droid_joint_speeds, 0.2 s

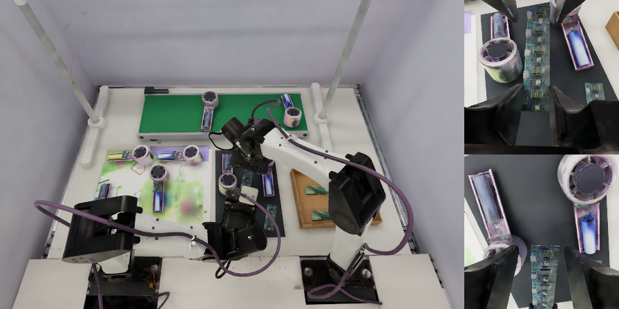R joints 45 107 87 -55 20 54, 298 -49 97, 40 -8 -91, -20 -98 0, 54. L joints -85 97 46 6 -66 -41, 184 -29 89, 94 -19 -29, -20 -98 -1, 28. Camera -113 9 851, 52 0 -86, 2 -100 2

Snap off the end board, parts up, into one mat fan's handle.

[0.00, 0.01, 0.00, 0.01, -0.02, 0.00, 0.37, 0.00, 0.00, 0.00, 0.00, 0.01, 0.00, 1.00]
